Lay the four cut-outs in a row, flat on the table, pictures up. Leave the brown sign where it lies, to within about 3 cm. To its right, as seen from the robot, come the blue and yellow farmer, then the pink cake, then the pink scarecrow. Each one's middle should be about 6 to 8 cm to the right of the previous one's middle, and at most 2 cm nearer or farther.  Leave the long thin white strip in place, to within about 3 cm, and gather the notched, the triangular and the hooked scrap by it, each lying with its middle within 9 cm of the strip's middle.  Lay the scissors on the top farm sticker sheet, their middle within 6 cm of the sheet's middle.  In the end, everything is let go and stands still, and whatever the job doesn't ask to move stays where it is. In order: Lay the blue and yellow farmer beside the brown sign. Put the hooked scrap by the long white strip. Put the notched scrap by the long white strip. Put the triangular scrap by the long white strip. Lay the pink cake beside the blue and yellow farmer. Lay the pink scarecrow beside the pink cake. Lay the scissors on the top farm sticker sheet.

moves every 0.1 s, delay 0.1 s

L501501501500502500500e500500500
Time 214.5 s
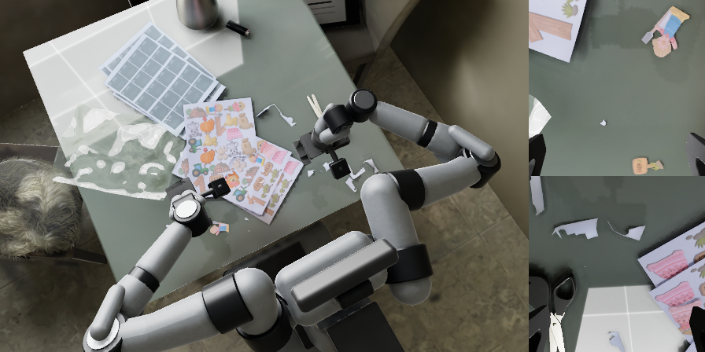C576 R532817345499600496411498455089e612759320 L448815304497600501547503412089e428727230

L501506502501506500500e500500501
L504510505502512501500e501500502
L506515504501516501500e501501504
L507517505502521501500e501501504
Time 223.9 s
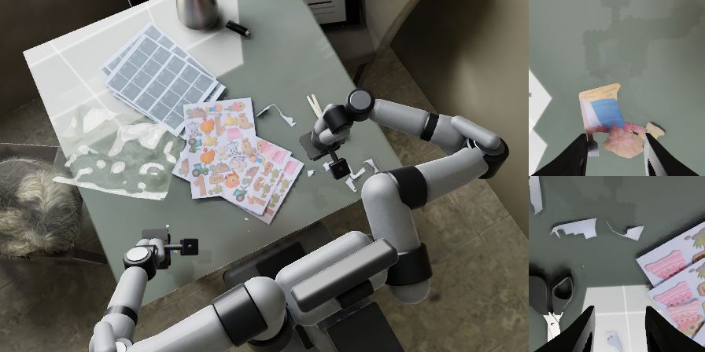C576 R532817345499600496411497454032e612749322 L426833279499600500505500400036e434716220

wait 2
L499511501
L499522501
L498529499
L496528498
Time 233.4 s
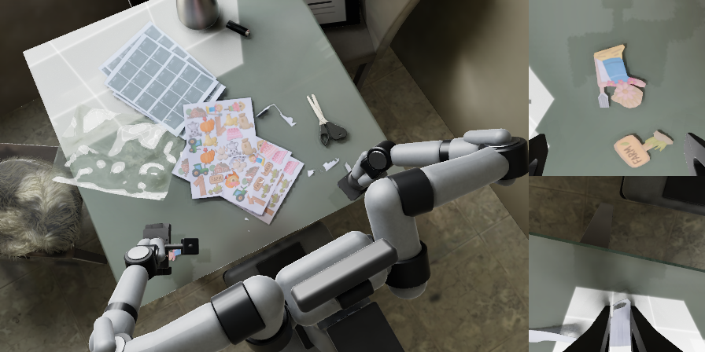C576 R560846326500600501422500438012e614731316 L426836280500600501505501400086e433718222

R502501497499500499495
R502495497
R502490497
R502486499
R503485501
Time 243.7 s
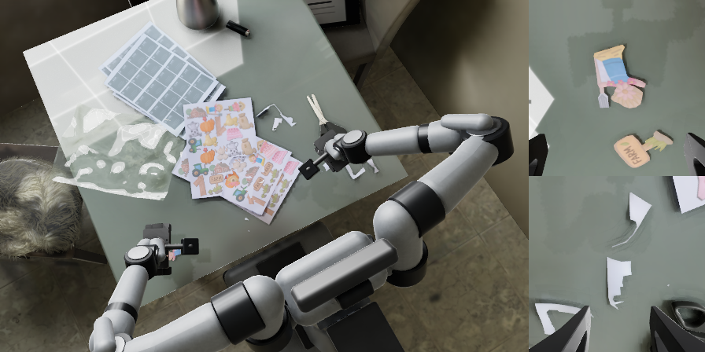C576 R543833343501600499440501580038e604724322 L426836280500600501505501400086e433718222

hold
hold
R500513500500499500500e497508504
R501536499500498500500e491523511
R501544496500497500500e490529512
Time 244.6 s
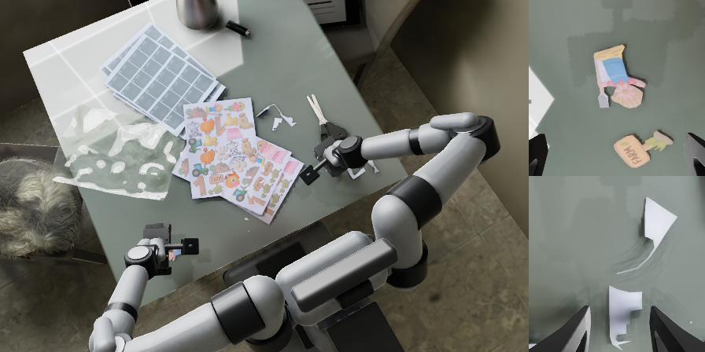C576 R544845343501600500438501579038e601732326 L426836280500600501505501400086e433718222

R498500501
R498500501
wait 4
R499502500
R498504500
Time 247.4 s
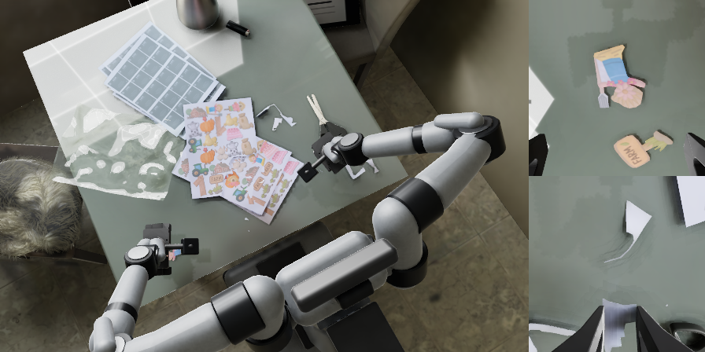C576 R542838344500600501437499578020e602728325 L426836280500600501505501400086e433718222

R504494498
R504498498
R504500497
R504500497
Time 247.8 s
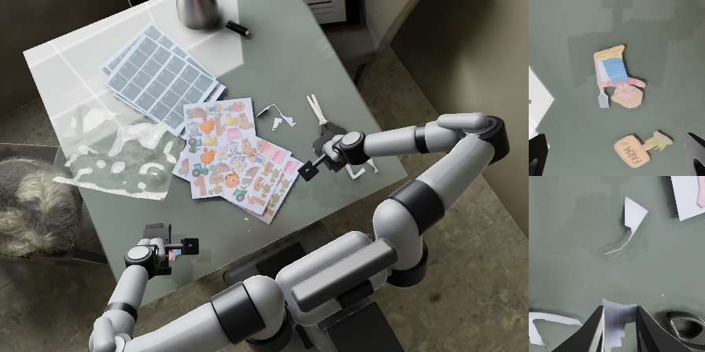C576 R542836344500600501437499578020e603726324 L426836280500600501505501400086e433718222

R504500498
R503500498
R502500498
hold
hold
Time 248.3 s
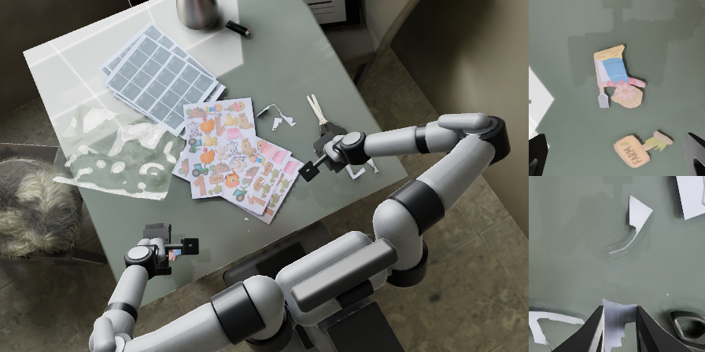C576 R542836343500600500437500578020e603726323 L426836280500600501505501400086e433718222

hold
hold
R498501509502502499490e497503503
R492501533505505497490e489509511
R480499563508509496490e478518520
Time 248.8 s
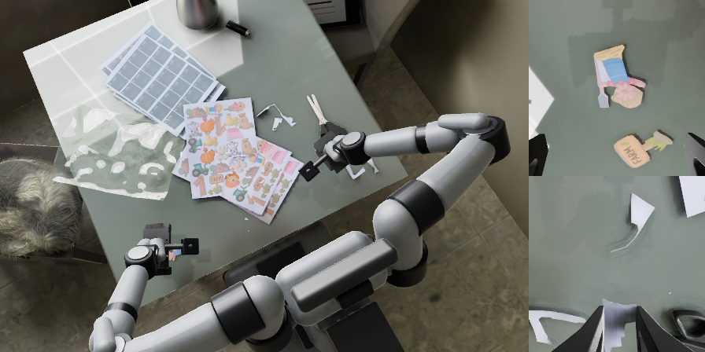C576 R542836346502600501439500579020e602727325 L426836280500600501505501400086e433718222

R468495582509514497490e468526525
R458493579507520499490e460532526
R453491567502524502490e455535523
R451492549497526505490e455534518
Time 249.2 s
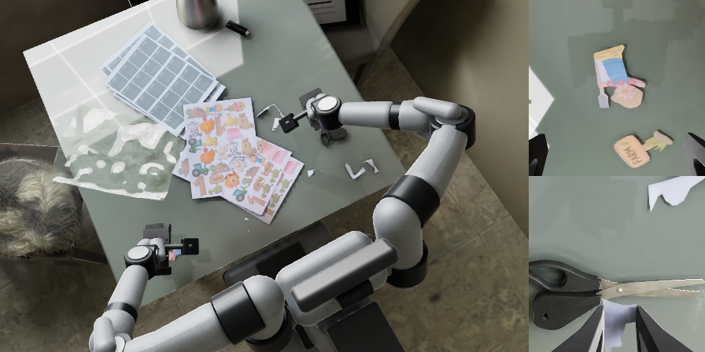C576 R532831379508599512460492591020e590736333 L426836280500600501505501400086e433718222

R458496531493526507490e459530513
R467501514490521507490e467525507
R479504503492513505490e479516503
R491505499497506502490e490508501
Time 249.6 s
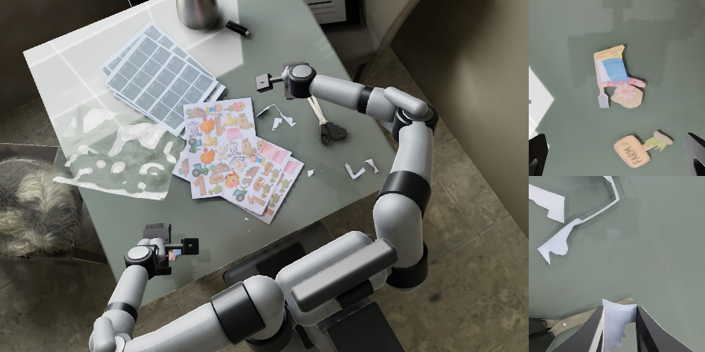C576 R517828393501600503492498600020e576746339 L426836280500600501505501400086e433718222

R498504499
R500502501
hold
hold
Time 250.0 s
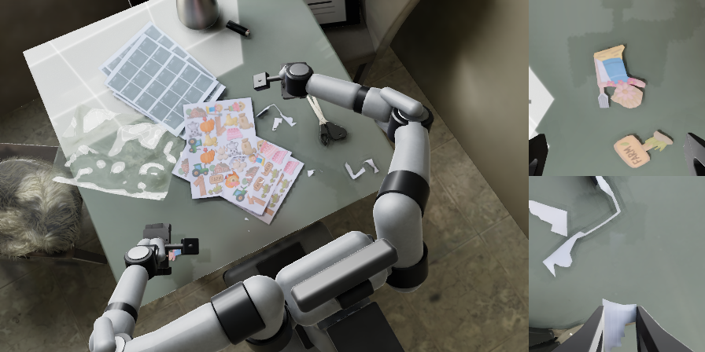C576 R516829392500600500494500600020e574747339 L426836280500600501505501400086e433718222

hold
hold
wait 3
R500506500
R500512500
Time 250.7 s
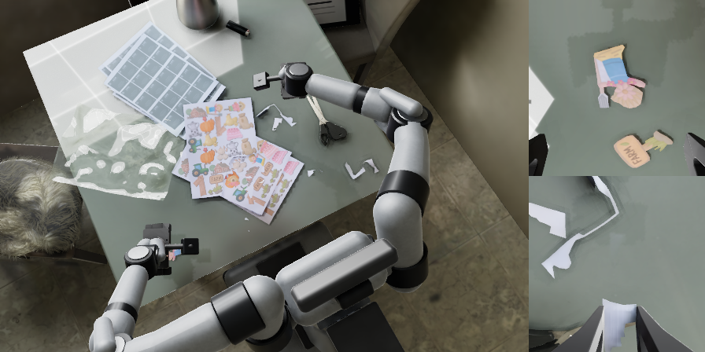C576 R516829393500600500495500600020e574748339 L426836280500600501505501400086e433718222

R500516499
R499512499
R498510500
R497511502
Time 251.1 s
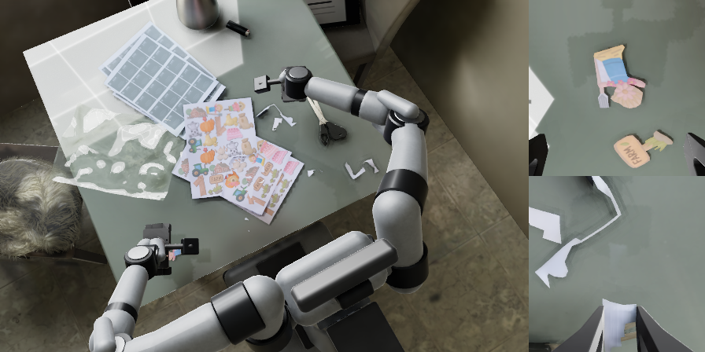C576 R516835392501600500497500600020e573751339 L426836280500600501505501400086e433718222

R498515501
R498512499
R498511499
R498512501
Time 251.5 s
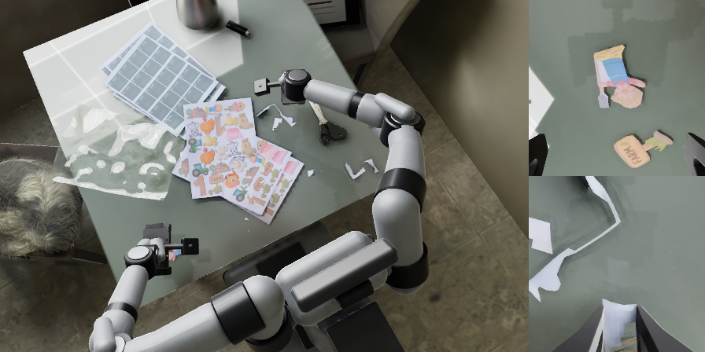C576 R516840392501600500497500600020e572754339 L426836280500600501505501400086e433718222

R498514501
R498511499
R497507500
R497505501
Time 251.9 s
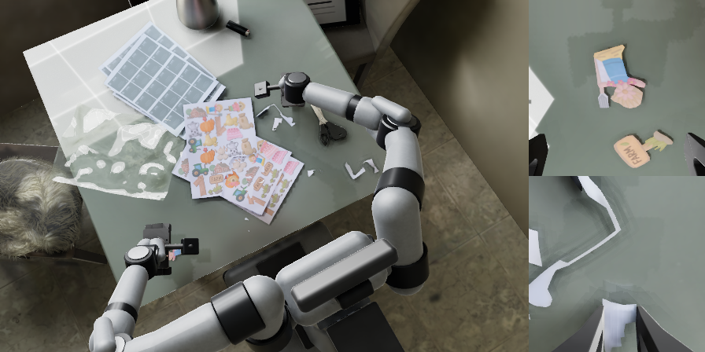C576 R516844392501600500497500600020e570756338 L426836280500600501505501400086e433718222

R498504501
R499504500
R499502501500498500514
R498501501500498500513
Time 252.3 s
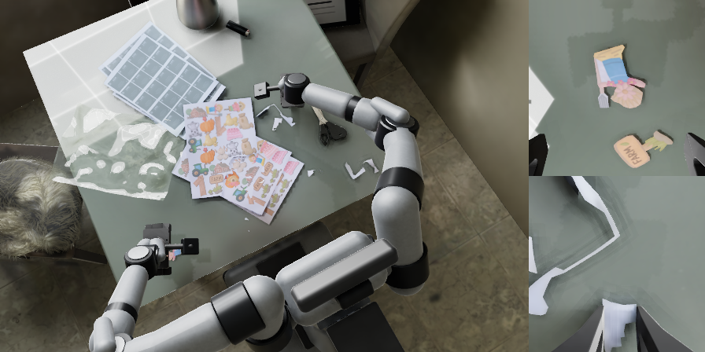C576 R516846393501600500496500600021e570757338 L426836280500600501505501400086e433718222

R498500500500499500510
R498499500
hold
hold
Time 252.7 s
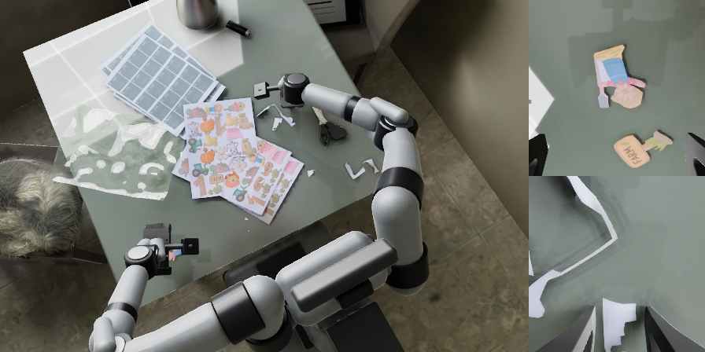C576 R516846393501600500496500600031e569757338 L426836280500600501505501400086e433718222

hold
R499493500
R499487500
R500483500
R503487500
R504489499499501499496
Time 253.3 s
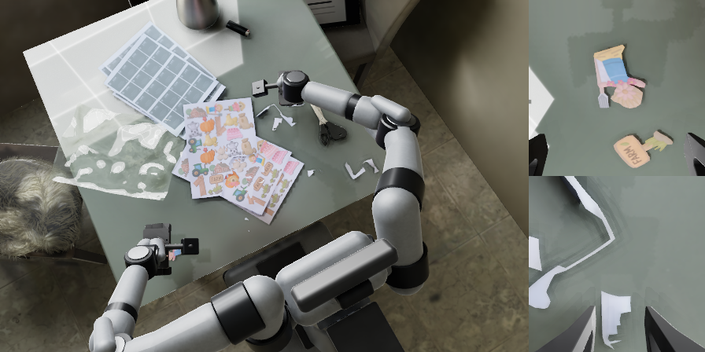C576 R515842393500600501495499600031e570755338 L426836280500600501505501400086e433718222

R503488498
R502484499
R502488499
R503495499
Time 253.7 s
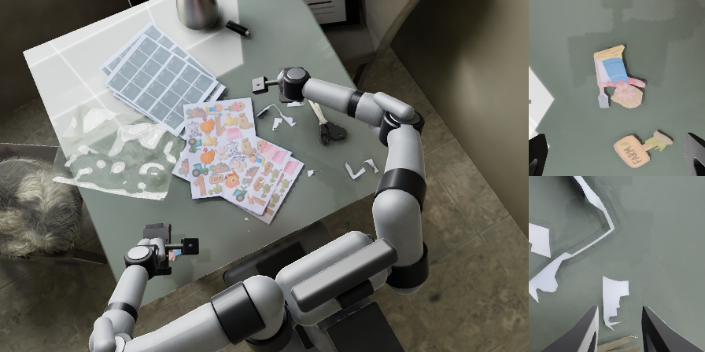C576 R515836394500600501495499600028e571752339 L426836280500600501505501400086e433718222

R504501497
R504501497
R504501497
R504501497
R502500498
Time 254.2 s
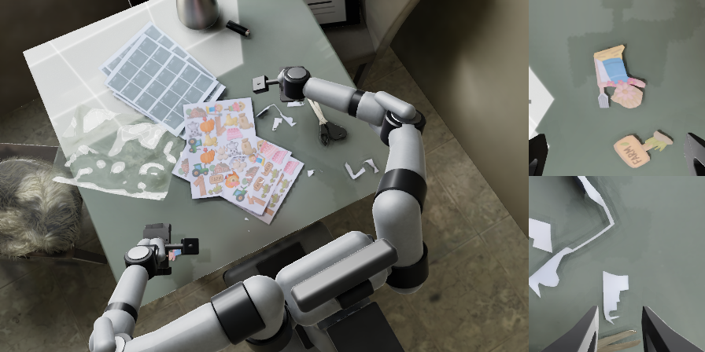C576 R515836393500600501495499600028e572752339 L426836280500600501505501400086e433718222

R500500499
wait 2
R500499498501499500500e502498500
R499497492503495500500e506494500
R498495483505491500500e512488499
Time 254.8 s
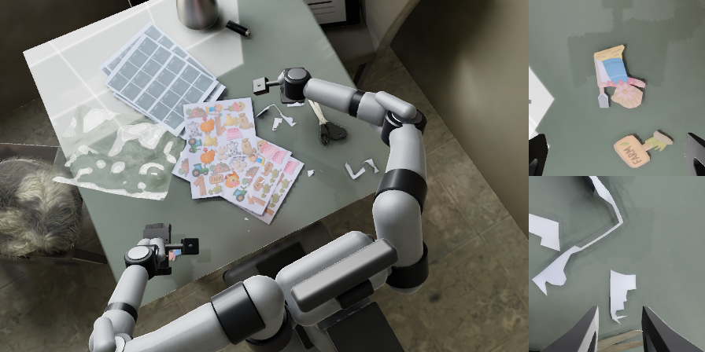C576 R516836391501600500494500600028e573751339 L426836280500600501505501400086e433718222

R500494474506488500500e517482498
R506495462506487500500e521478496
R514496451504488500500e524475494
R522497442501489499500e525474492
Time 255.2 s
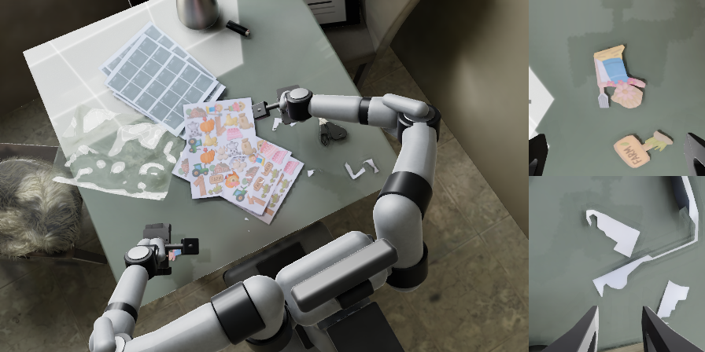C576 R516836375500600505476495597028e579744337 L426836280500600501505501400086e433718222

R526496439500491499500e525474490
R527495439499494500500e523476489
R525494445498496501500e521479489
R521493458498498501500e517484490
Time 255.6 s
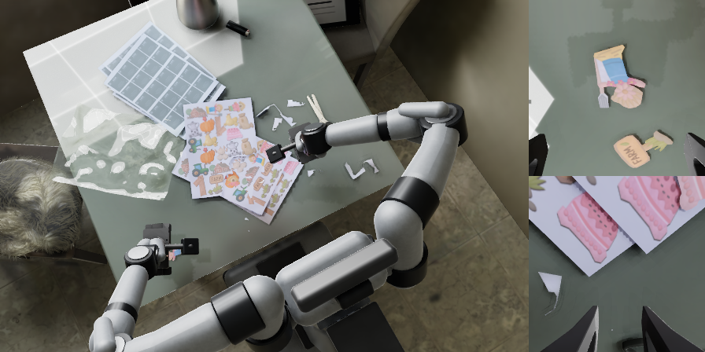C576 R525835347501600502464499593028e588735334 L426836280500600501505501400086e433718222

R512493477e510489494
R503496494e504495497
R499498503
R499499504
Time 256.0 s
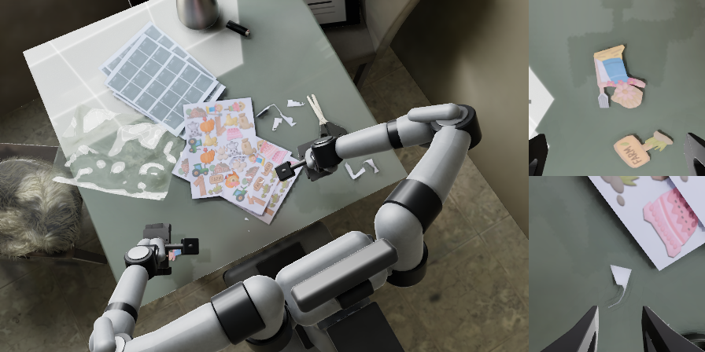C576 R530834337501600499463501593028e592731331 L426836280500600501505501400086e433718222

R499499504
R499499503
R498499503
R499499502
hold
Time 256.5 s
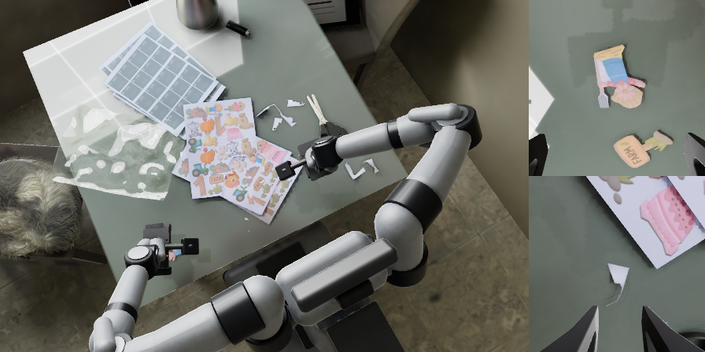C576 R530834338500600500463500593028e592732331 L426836280500600501505501400086e433718222

R499510501500501500500e498508502
R499530500500504500500e494525505
R501538496499505500500e493531505
R502524491497503500500e496519502
R499507494
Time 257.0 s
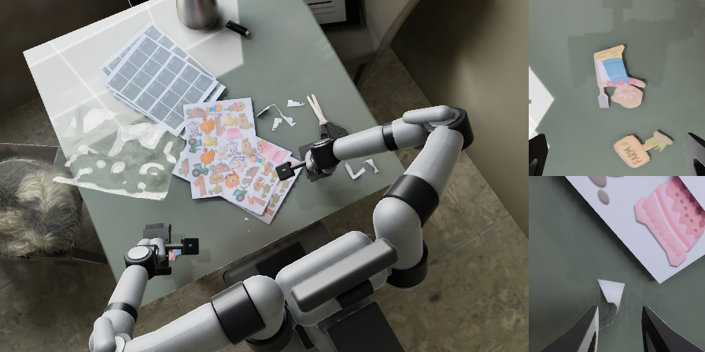C576 R531843338501600501468499595028e591738332 L426836280500600501505501400086e433718222

R496500499
R496500499
R496500499
R496500499
R497501499
hold
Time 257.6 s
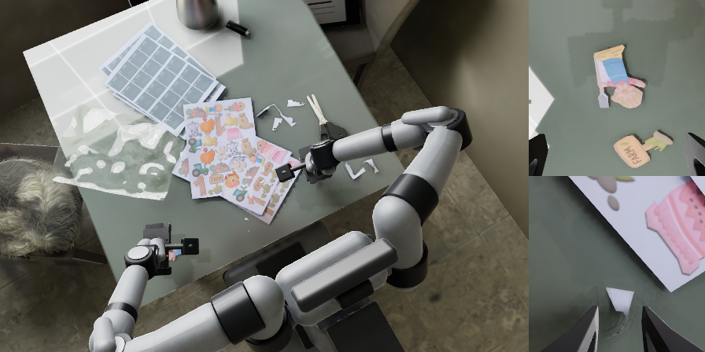C576 R531844338500600500468500595028e591739332 L426836280500600501505501400086e433718222

hold
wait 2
R501502500
R503504500
R503505500
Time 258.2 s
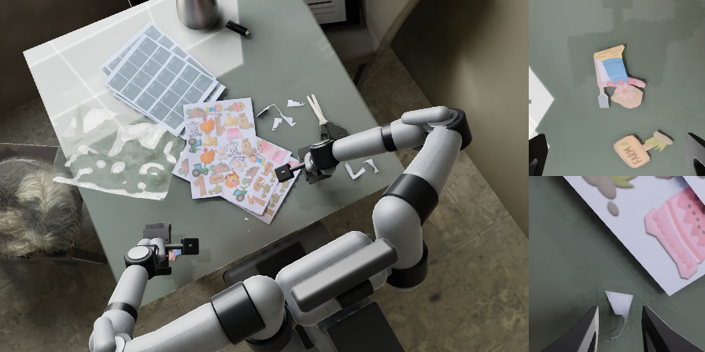C576 R530844338500600500468500595028e591739332 L426836280500600501505501400086e433718222

R503506499
R503506499
R502506499
R501506500
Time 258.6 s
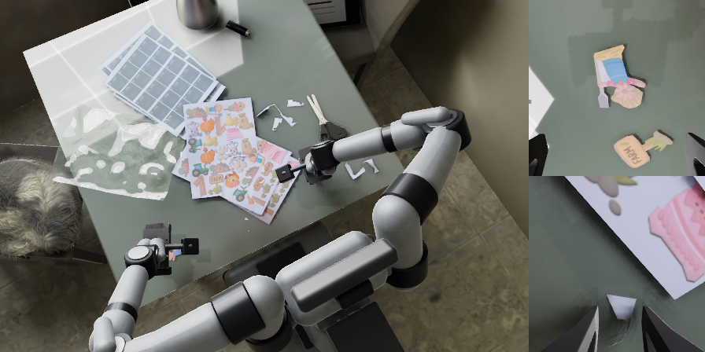C576 R530845337500600500468500595028e591740332 L426836280500600501505501400086e433718222

R501505500
R501505500
R501504501
R501503501
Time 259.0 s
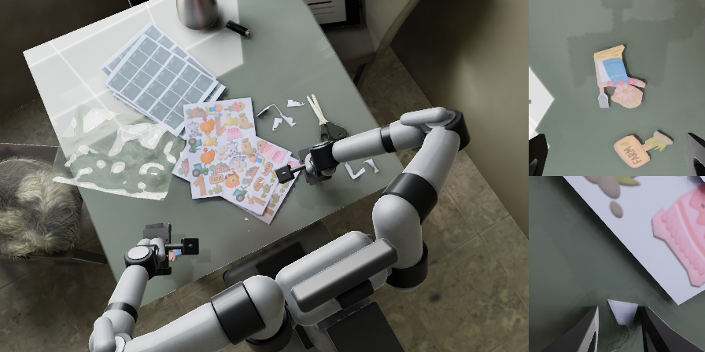C576 R530846337500600499468501595028e590741333 L426836280500600501505501400086e433718222

R501502501
R501502501501499499481
R501502501501499499481
R502501502501499500490
R502500502501499500493
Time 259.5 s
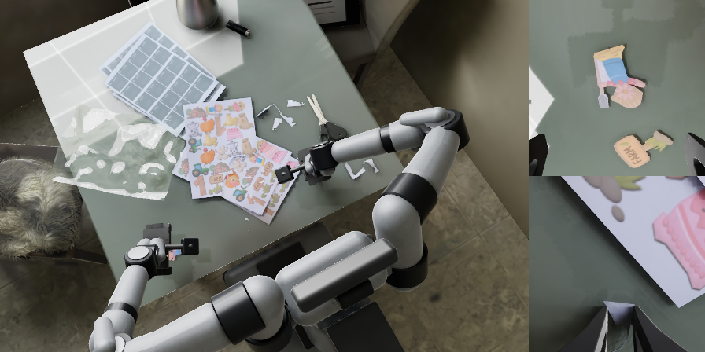C576 R530846337500600499468501595016e590741333 L426836280500600501505501400086e433718222

R502501501501499500493
R503501500501500499493
R503496500
R504491500
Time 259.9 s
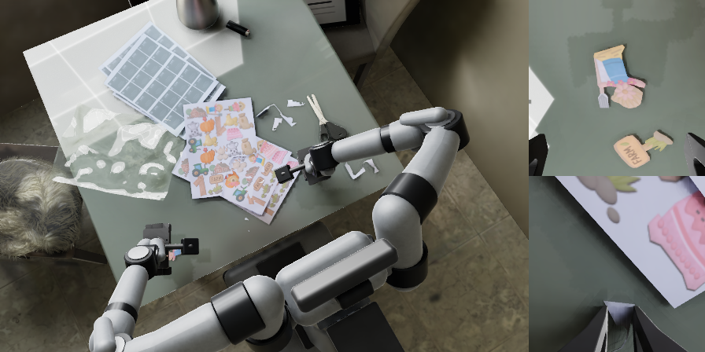C576 R530846337499600500468500595016e590740333 L426836280500600501505501400086e433718222

R504487500
R505485501
R506485500
R506485499
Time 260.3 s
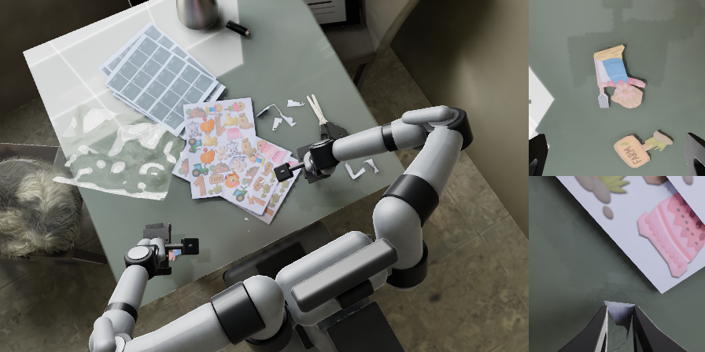C576 R529840338499600501467498595016e591737332 L426836280500600501505501400086e433718222

R507485499
R507488500
R507495499
R507499498
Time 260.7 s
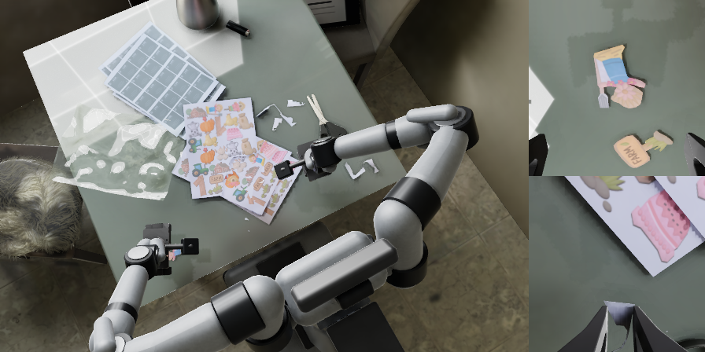C576 R529836338498600502467498595016e592734332 L426836280500600501505501400086e433718222

R507501497
R506501497
R506501498
R506501498
R504500498
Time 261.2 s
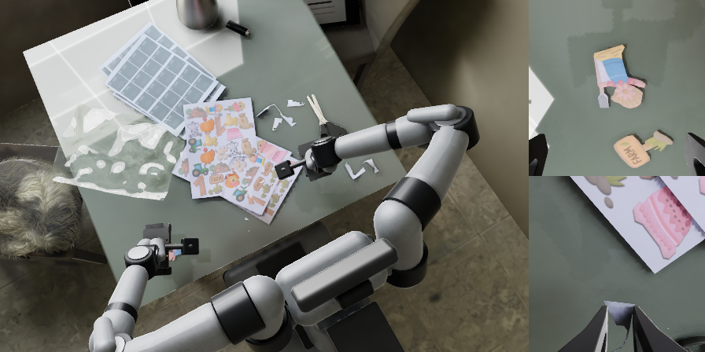C576 R530836338499600501468499595016e592733331 L426836280500600501505501400086e433718222

R503500500
hold
hold
hold
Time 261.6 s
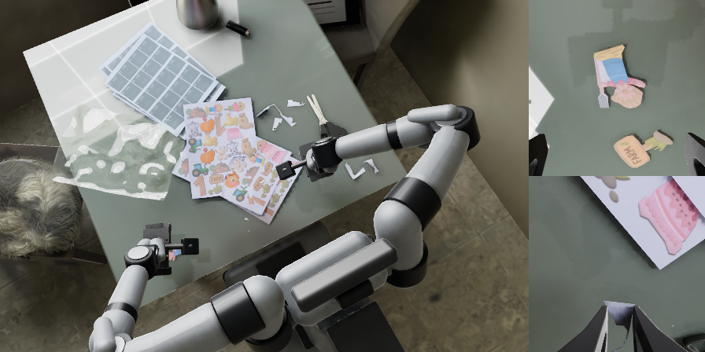C576 R531836338500600501468499595016e592733332 L426836280500600501505501400087e433718222

hold
R496500505500499501490e499500501
R486501518501498502490e494503503
R471501536504497505490e487507507
R455498553506495507490e480512510
R447496558504493506490e474515512
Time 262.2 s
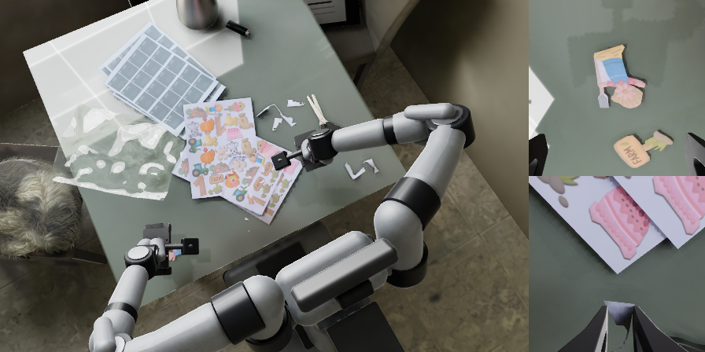C576 R525836348498600504466495594016e589735333 L426836280500600501505501400087e433718222

R444493562504493506490e470517512
R444489562503493505490e467518511
R450486558502494503490e466519509
R458486552500495500490e465518507
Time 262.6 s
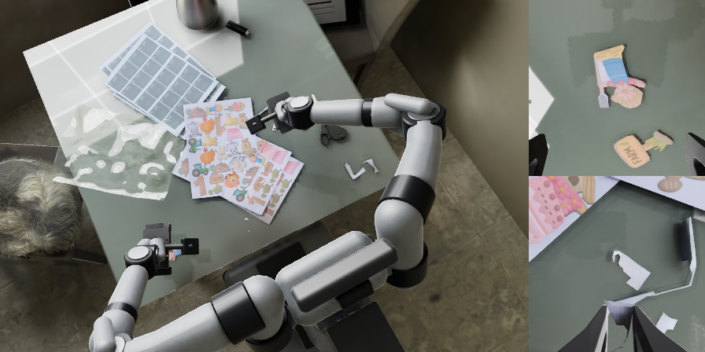C576 R506831376491599510458488590016e578740338 L426836280500600501505501400087e433718222

R467489543498496498490e465517505
R477492534496498497490e467516503
R485496523495499496490e471514501
R492500514494500495490e476511500
